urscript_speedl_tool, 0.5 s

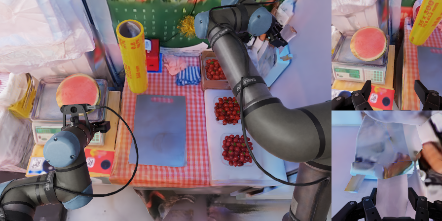R 483 700 661, 82 57 2, -2 -1 100, 65. L -247 785 319, -5 82 57, 100 0 10, 84. Camera 1147, 2 90 43, 100 -3 0

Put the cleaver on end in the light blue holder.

speedl(in_tool([0.001, -0.001, 0.001, 0.00, 0.00, 0.00]), a=5) # right
rq_move(14) # right
speedl(in_tool([0.000, 0.000, 0.000, 0.00, 0.00, 0.00]), a=5) # left
rq_move(8) # left
